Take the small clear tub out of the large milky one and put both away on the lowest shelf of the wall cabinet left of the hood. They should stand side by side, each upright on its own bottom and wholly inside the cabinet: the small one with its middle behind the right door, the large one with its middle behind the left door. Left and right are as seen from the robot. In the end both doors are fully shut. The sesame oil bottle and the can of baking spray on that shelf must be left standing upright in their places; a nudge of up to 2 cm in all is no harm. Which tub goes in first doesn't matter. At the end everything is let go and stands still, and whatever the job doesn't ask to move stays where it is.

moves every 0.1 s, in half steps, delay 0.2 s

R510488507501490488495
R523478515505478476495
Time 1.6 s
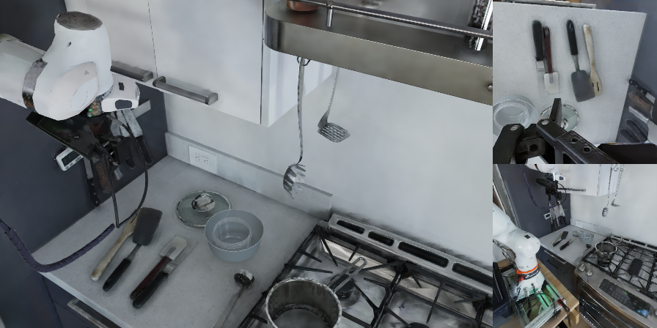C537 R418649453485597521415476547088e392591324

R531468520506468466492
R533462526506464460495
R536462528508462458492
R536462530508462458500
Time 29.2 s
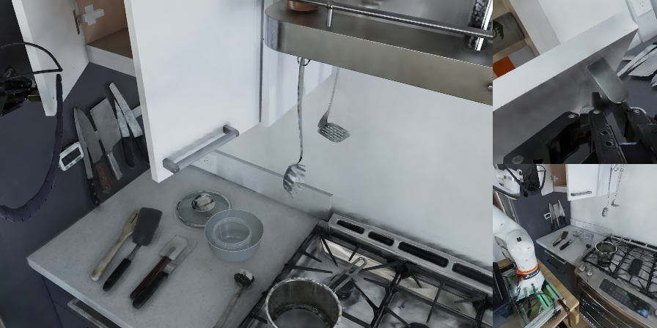C537 R377628497555533577447585502017e369597334

R494500502
R496502502
hold
hold
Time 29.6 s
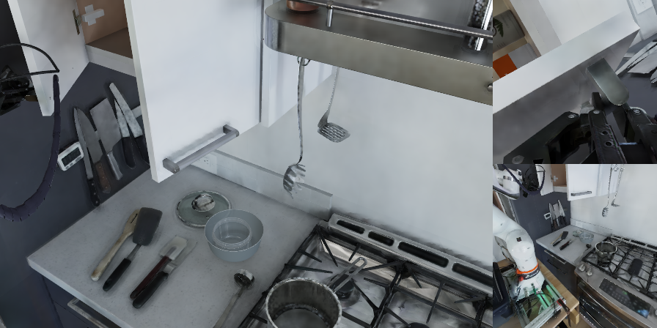C537 R376628497555532577447585503017e369597334

R500502502500500500523
R498502502500500500523
R500502502500500500523
R504498502500500500514
R512496503
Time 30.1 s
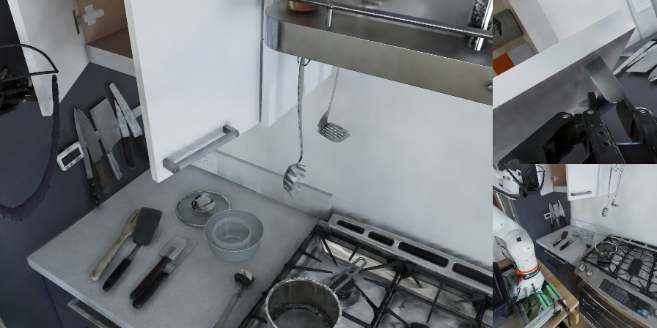C537 R375629497555532577447585502031e369597334

R512494503
R510494501
R504494502
R500496500
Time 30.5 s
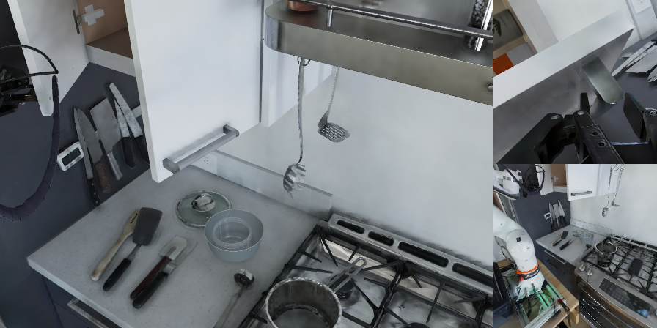C537 R375629498555532577447585502040e369597334

R498496500
hold
hold
R483488477
R469478452
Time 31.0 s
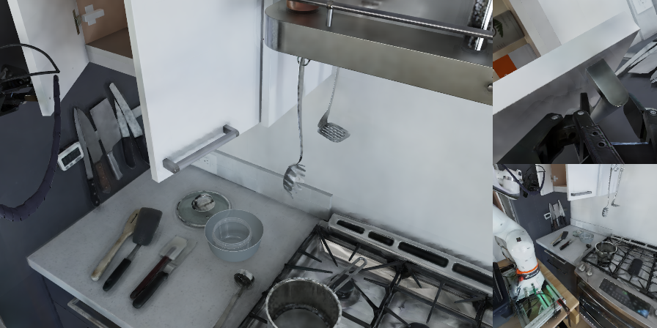C537 R376628498555532577447585503040e369597334

R471480451
R486492427492496498500
R503508410486492497500
R514516393482488497500
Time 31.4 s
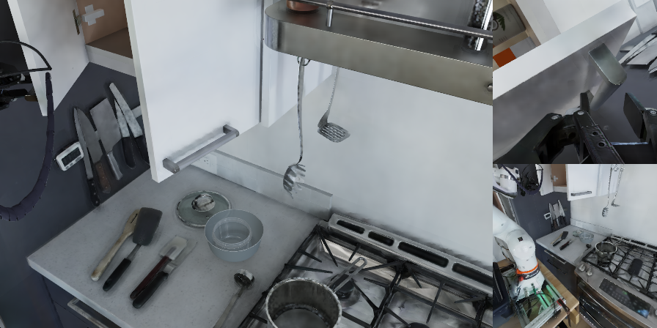C537 R372625495553532579446584502040e370597330

R524526389478484497500
R530532390476480495500
R538538392476478495500
R532534416482482497500
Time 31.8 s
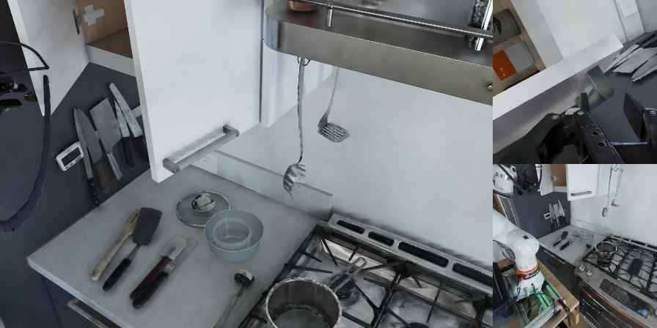C537 R373625482549538579447585492040e375597319

R536540422480480497500
R540546422476478495500
R544550422474478495500
R552558427472476493500
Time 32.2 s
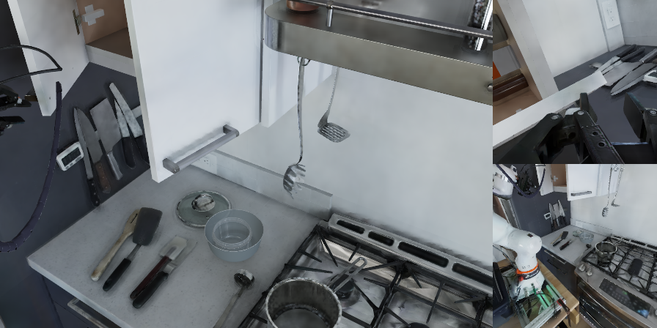C537 R378630471543545578451584478040e383598308

R555564435471476489500
R553566443471478489500
R556570459471480487500
R557574473471482487500
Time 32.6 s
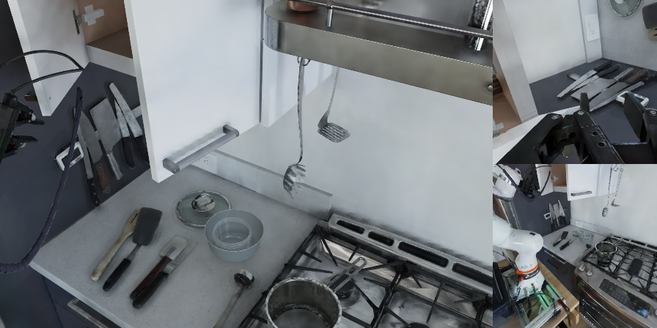C537 R387637463538554575458582461040e392599301

R559574483471484485500
R558576497471486483500
R555576509473486483500
R555576521473488481500
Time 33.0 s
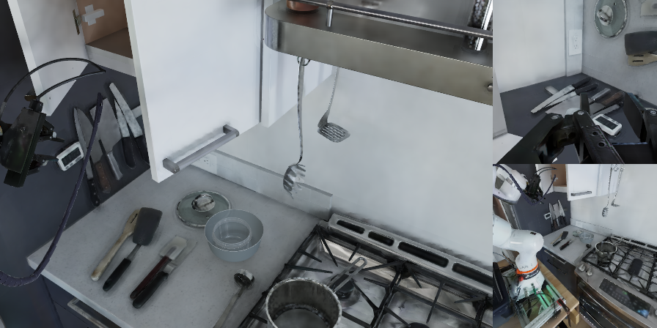C537 R397647460538562569468579447040e396599301

R543558520481490485500
R546556528481490485500
R550554531481490483500
R558558537479490479500
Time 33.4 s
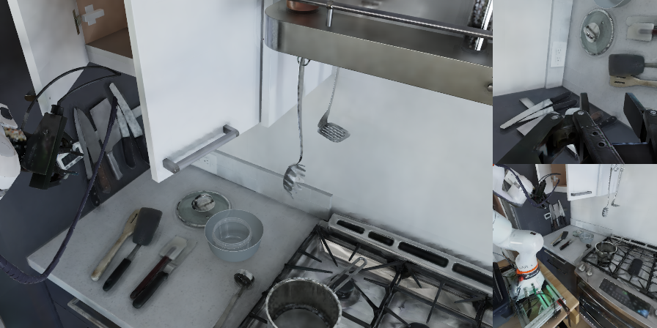C537 R404658462540567563477574436040e397596307

R546544534483492485500
R546548538481492485500
R550550541481492483500
R556556545479492479500
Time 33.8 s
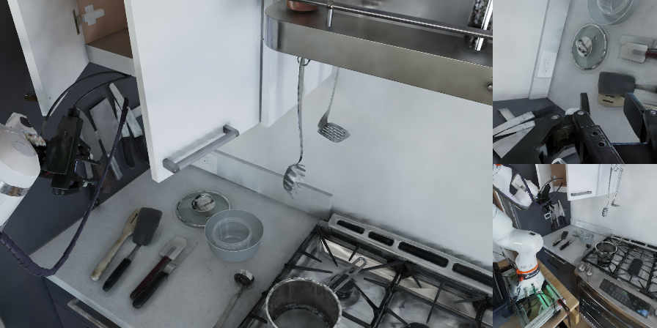C537 R412666465545569557486568429040e396593316

R544546538483494485500
R542550540481492483500
R546550540479492481500
R554556541477492479500
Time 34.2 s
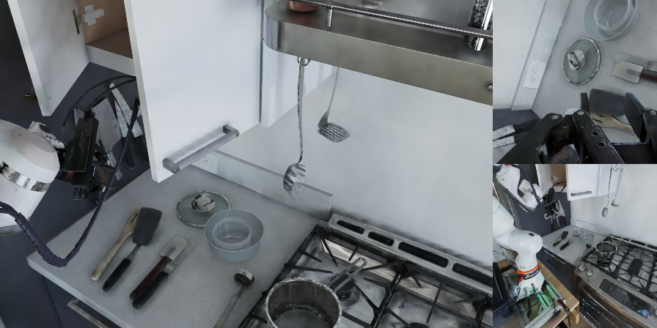C537 R420674469550570551494562422040e397590326

R544544534481494483500
R546548536479496483500
R550550537479494479500
R558556541477494477500
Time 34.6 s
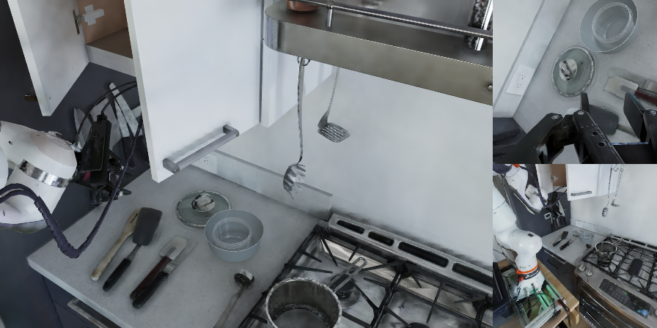C537 R427682474554570547502554416040e399589338

R546546534481496483500
R546548536479496483504
R550550537479494481500
R556554541477494477500
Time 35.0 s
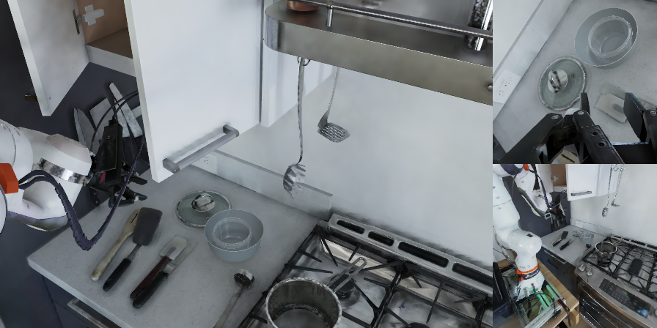C537 R435691478560569541509545411041e402590350

R546544534481496483500
R546548536481496483500
R550550537479496481500
R556556541477494479500
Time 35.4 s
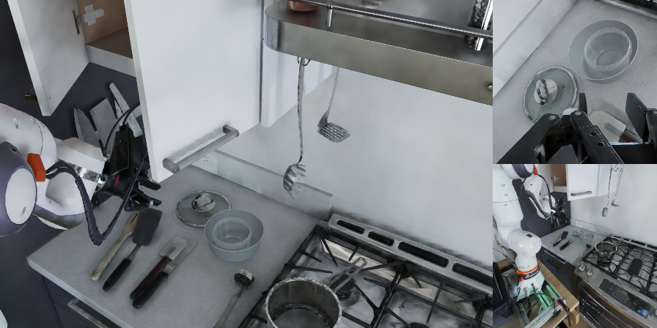C537 R442698482565567536515535408044e406592361

R546546534481496483500
R548550536481496483500
R554552537479496481500
R560556541477494479500
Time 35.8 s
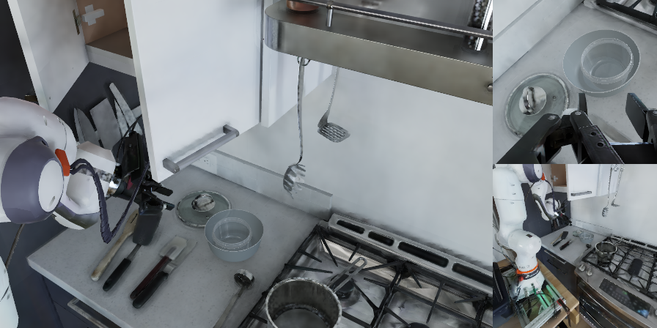C537 R450707487571563531520524405044e410596372

R548546534481496485500
R548548536481496485500
R550550537479496483500
R552550539479496479500
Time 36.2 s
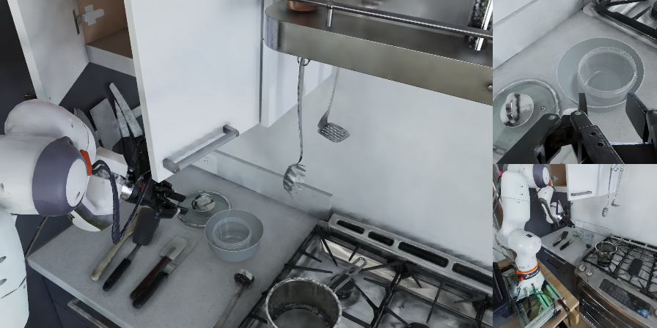C537 R458715491575560527525513404044e414602382

R542544534483496483500
R536540532485496485500
R532532528485496487500
R529524524487498487500
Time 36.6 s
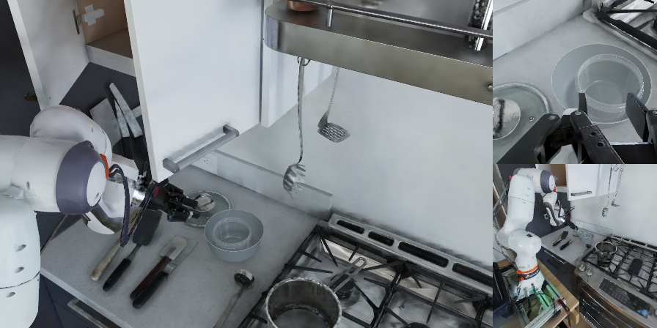C537 R465723495580556524527502404044e418608391

R525520523489498489500
R521516519489498491500
R517510515492498492500
R515506513494500492500
